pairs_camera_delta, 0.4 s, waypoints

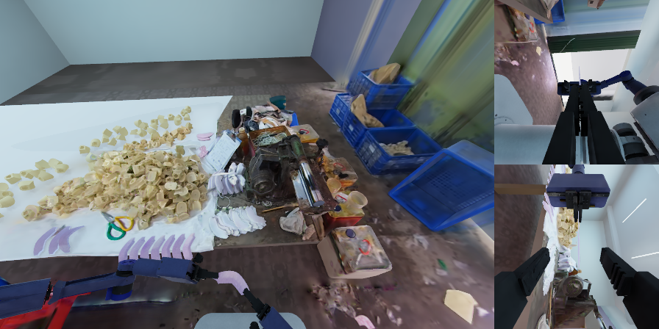R 3 382 492, -73 -51 45, -1 -65 -76, 53. L -102 345 521, 99 8 -7, 0 -65 -76, 1. Base. Camera 739, -1 -66 -75

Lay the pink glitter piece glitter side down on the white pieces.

R: position x=+0 y=-1 z=-1 rotation rx=+0.0 ry=+0.1 rz=+0.0 grip=-53 | L: position x=+0 y=+0 z=+0 rotation rx=+0.2 ry=-0.3 rz=-0.3 grip=-1 | base forward=+0 left=+0 turn_left=+0.0
